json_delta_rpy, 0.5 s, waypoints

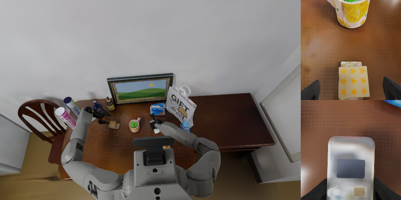R 567 -50 52, 40 13 -91, 32 -95 0, 51. L 612 364 148, -12 -74 -66, -99 17 0, 73. Camera -86 16 1476, 55 -3 -83, -8 -100 -2

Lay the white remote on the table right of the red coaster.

{"right": {"position": {"x": -5.2, "y": 1.3, "z": -6.8}, "rotation": {"roll": -0.4, "pitch": 0.2, "yaw": -0.4}, "grip": 0.41}, "left": {"position": {"x": 0.0, "y": -0.1, "z": 0.0}, "rotation": {"roll": 0.0, "pitch": 0.0, "yaw": -0.1}, "grip": 0.83}}
